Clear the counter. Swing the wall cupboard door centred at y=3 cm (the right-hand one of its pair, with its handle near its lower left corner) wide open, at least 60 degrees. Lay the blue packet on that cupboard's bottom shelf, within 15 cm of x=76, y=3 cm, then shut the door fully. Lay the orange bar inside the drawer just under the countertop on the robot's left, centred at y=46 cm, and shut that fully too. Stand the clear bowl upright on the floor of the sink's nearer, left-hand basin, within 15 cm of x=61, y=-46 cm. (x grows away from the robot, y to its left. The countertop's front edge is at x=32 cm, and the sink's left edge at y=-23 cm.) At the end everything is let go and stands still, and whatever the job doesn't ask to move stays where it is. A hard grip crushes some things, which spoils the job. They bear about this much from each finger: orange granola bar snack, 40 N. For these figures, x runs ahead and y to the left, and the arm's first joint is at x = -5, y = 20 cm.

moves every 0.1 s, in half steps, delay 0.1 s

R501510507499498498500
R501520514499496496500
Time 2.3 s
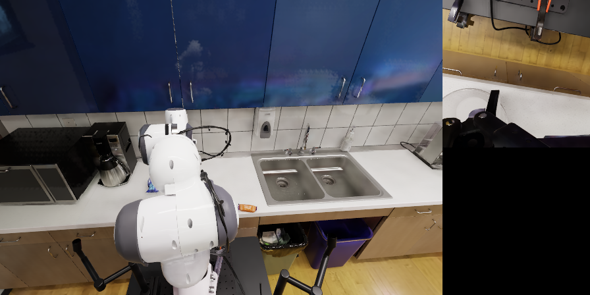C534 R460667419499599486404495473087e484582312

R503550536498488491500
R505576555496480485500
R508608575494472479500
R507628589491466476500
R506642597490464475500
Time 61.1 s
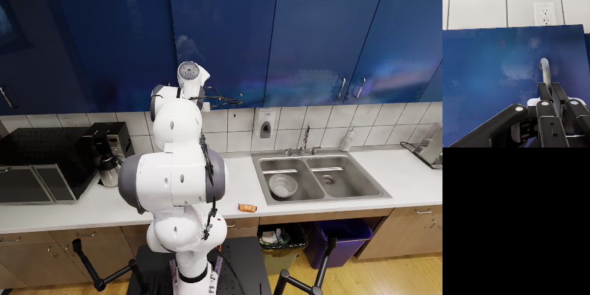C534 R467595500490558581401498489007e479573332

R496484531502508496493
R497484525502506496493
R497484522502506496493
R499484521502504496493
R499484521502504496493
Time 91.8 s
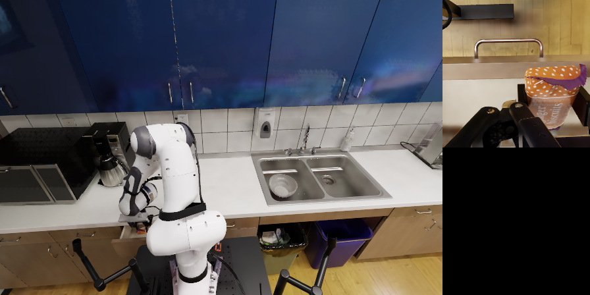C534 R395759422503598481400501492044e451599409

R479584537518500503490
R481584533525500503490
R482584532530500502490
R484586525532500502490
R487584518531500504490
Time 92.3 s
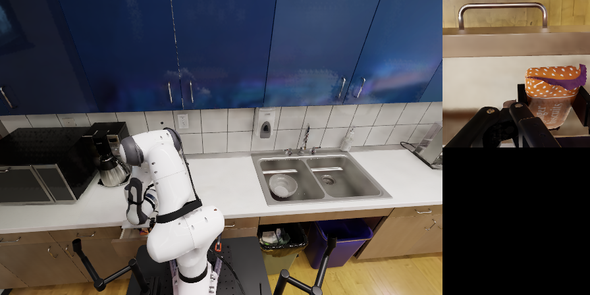C534 R394770429501600494400500493044e440606410

R489572512524498501490
R492566506516498500490
R495562507507498499490
R500558510
R503554513503500500490
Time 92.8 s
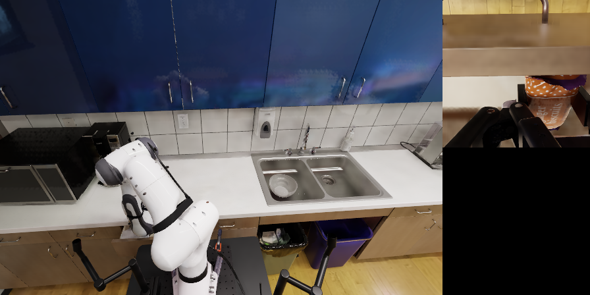C534 R392780429500600509400500492044e420615399

R504550512e473550501
R502544506
R500542503
R500542503
R502542506
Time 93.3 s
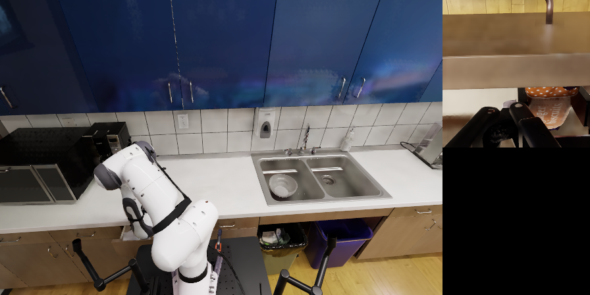C534 R392784429499600509400500493044e418619399

R503538508502500499522
R503534508502500499522
R502530506502500499522
R504526505502498499515
R504526505502498499505
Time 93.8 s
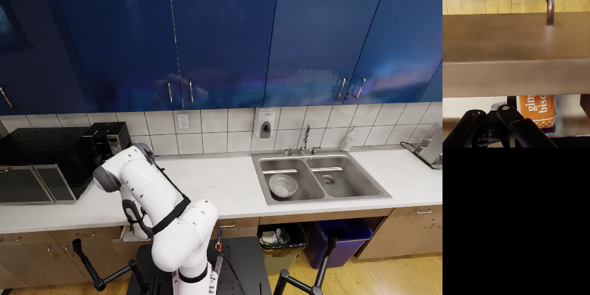C534 R392786430499600510400500493060e416621399

R505524503
R502518503
R501510502
hold
hold
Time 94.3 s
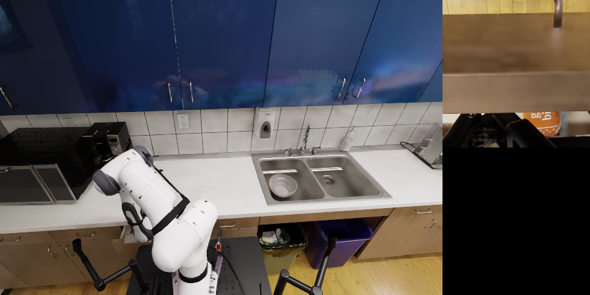C534 R392790430500599510400501492065e415625398

R500494500
R500494500
R502494499
R500494497
R500494497
R500494497
R502494499
R502494499
R502496499
R503496498
R503498498
R505498496
R505498496
R503498498
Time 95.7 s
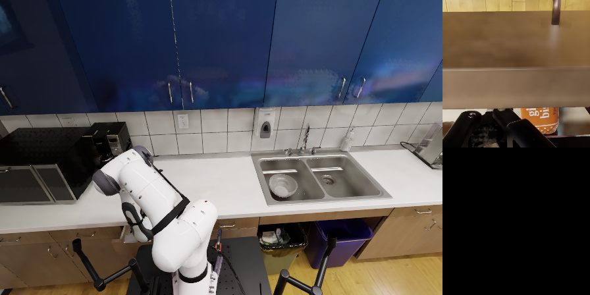C534 R392790430499599511400500492065e415625398

hold
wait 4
R500488500
R502474499497500500500
R500438497
R503406495494500499500
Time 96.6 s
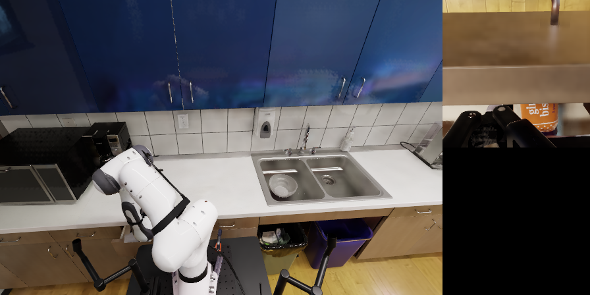C534 R392789430499599511400500492065e415624398

R503376482486496496500
R504358469478490492500
R503360452469478486500
R505372442462468481500
R506388434458462480500
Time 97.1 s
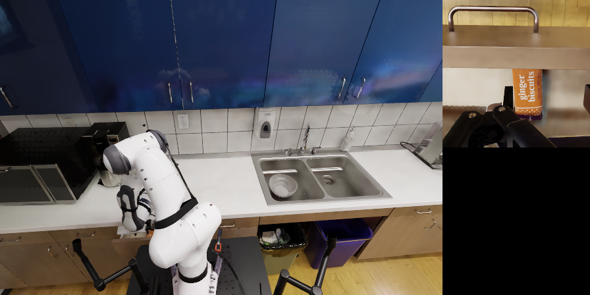C534 R390771426503600502401503490065e430606401

R500404426455460479500
R492414422454460478500
R486416424454460478500
R479422432454460478500
R477428439454460478500
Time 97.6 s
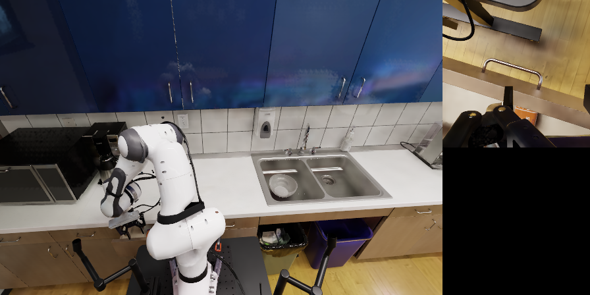C534 R392750408525594475409513460065e445595401

R481448447457460478500
R481466451457458478500
R488506459461456477500
R489536463466452476500e425590537
R497580477474448477522e411610535
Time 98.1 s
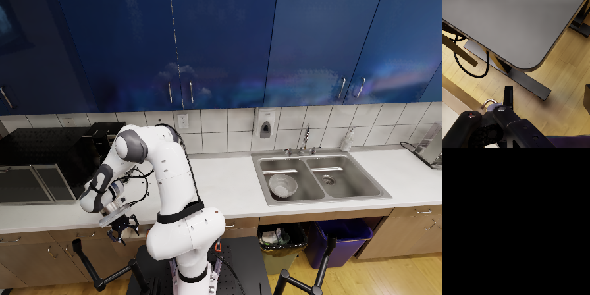C534 R394740395549580464428513432065e440599402

R508614494484442477522
R517644509493440478519
R522662515497438480510
R523670520498438481500
R523672520498438481500
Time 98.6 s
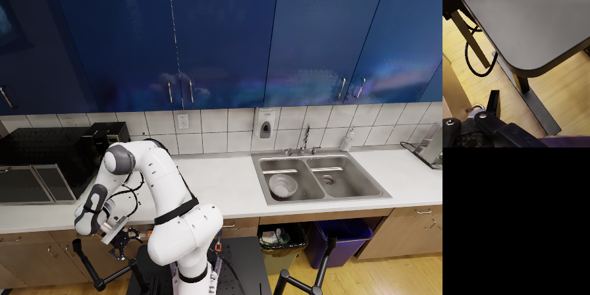C534 R399756390568570477457513411087e426614404

R520662522501442482500
R516652523501446482500
R509630524502454486500
R501612524501460489500
R494584525504472492500e463586466
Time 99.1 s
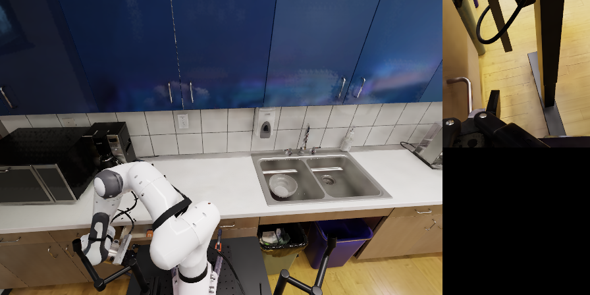C534 R408785389579560505496513401087e411638399

R490564526503480495500e473566473
R484542528503486498500
R481528528504490499500
R483520526506494501500
R486518524506496501500
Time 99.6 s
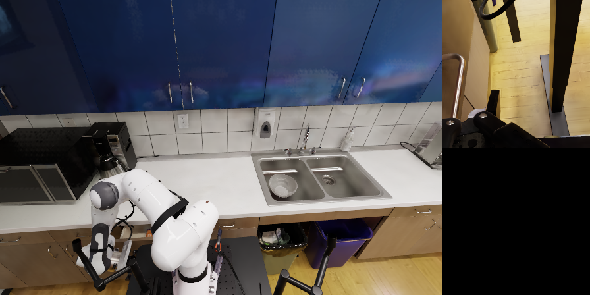C534 R409792389581558512506513401087e407646395

R486518521
R488518520
R490518516
R493514508
R495510504
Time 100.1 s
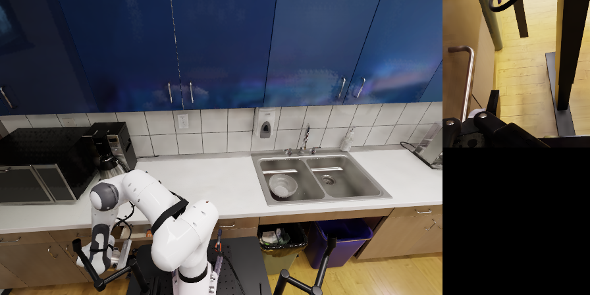C534 R407793392580558515508514401087e407647395

R497504500
hold
hold
R500496500
R503496500
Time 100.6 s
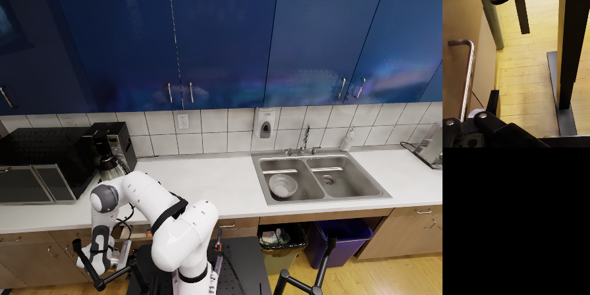C534 R407795392580558515508515401087e406649395

R503496500
R503496500
R502496499
R502496499
R502496499
R502496499
R502496499
R502496499
R502496499
R502496499
R502496499
R500498513
R499498524
R498502545506500501500
R497506564511500501500
R494512579517500502500
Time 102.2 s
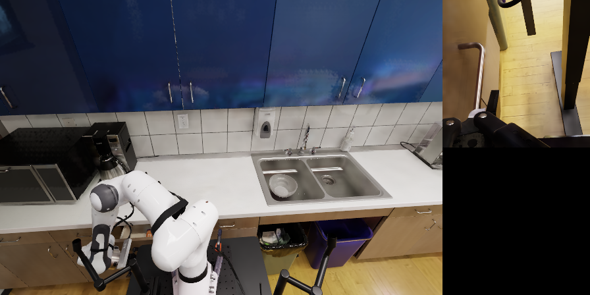C534 R407794395580558516508517402087e406648395

R490516597522500503500
R487520612525498503500
R485522616527498502500
R484524618527498502500
R483526611527498502500
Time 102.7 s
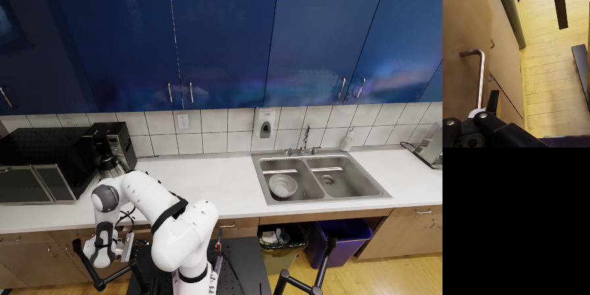C534 R407794407580557521506527404087e407649396

R486524582521496501500
R486524572520496499500
R486526562517496499500
R485526555514496499500
R487524554512496498500
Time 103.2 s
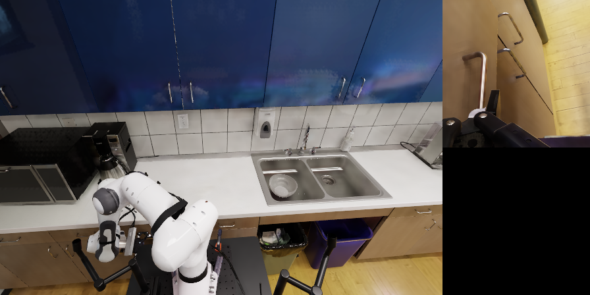C534 R406795421579555528505539408087e407651396

R485524552510496500500
R486522550507496499500
R487522541507496499500
R489522537504496499500
R487522536
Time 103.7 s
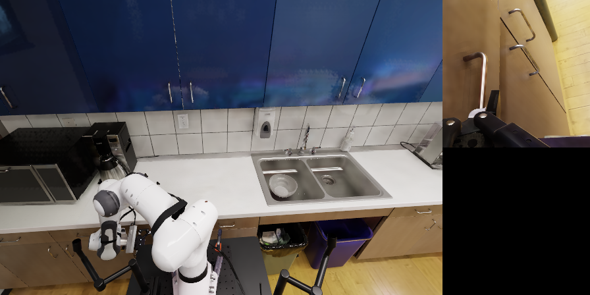C534 R405796427579553530505543410087e407653396

R487522536504496499500
R487522538504496499500
R489520537504496499500
R489520537
R489520537
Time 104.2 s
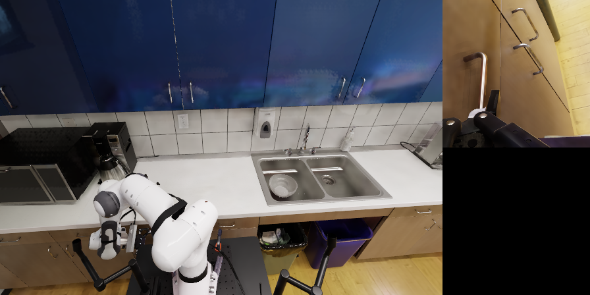C534 R405796429579553531505544411087e407654396

R489520537
R489520537
R489520537
R489520537
R489520537
R489520537
R489516524
R487512513
R486496483502496503500
R483478452502498506500
R477432439499506521500
R473390434495514535500
R475354443492522547500
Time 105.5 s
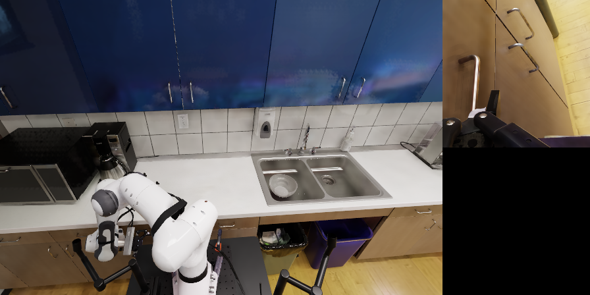C534 R402793424577556532503546412087e407648395

R483332450488528556500
R495336455488530556500
R504346456487528551500
R508376455489524544500
R504400456490520536500
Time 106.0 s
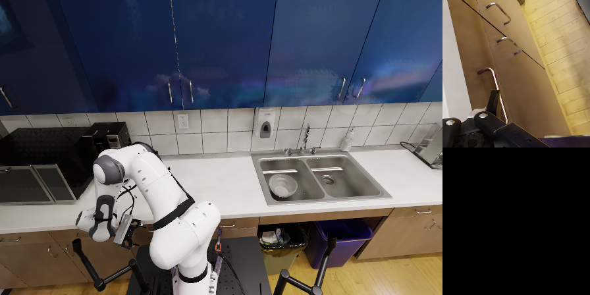C534 R395768419561576521479541411087e419616398

R503432462491514527500
R498456468493510521500
R496478475494508515500e523466484
R495492481495506509500
R493500485493506508500
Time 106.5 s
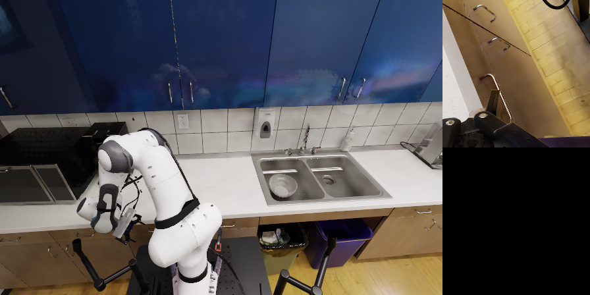C534 R396753415550585515467535413087e431599394

R490504490495504507500
R489504493495504507500
R489504493495504507500
R492504496495502504500
R494502499
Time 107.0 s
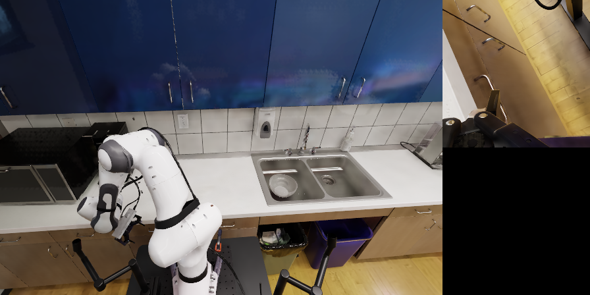C534 R396753413549586514465534413087e431598394

hold
hold
hold
hold
hold
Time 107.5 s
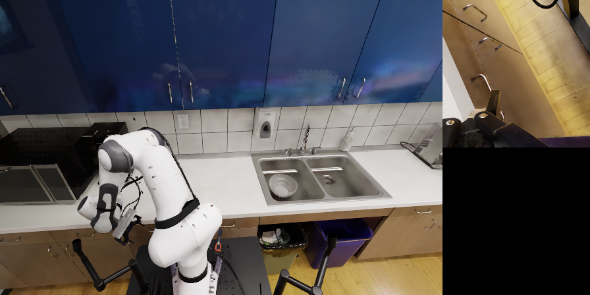C534 R395753413548587512464532412087e431598394

hold
hold
hold
hold
hold
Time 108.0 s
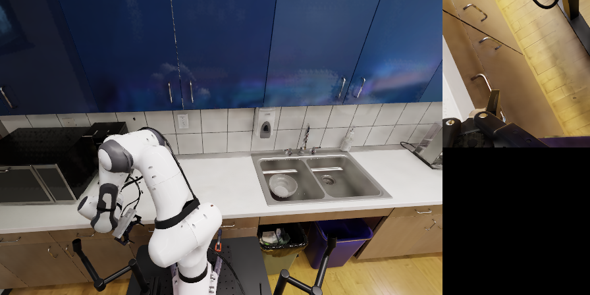C534 R395753413548587512464532412087e431598394

hold
hold
hold
hold
hold
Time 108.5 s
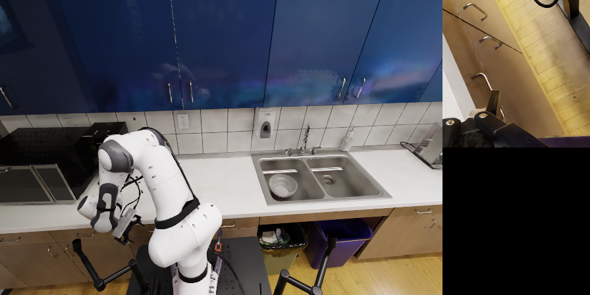C534 R395753413548587512464532412087e431598394

hold
hold
hold
hold
hold
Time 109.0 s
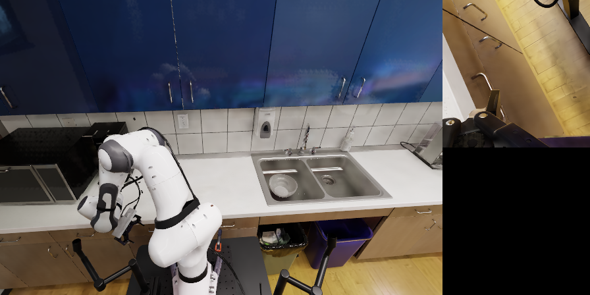C534 R395753413548587512464532412087e431598394

done
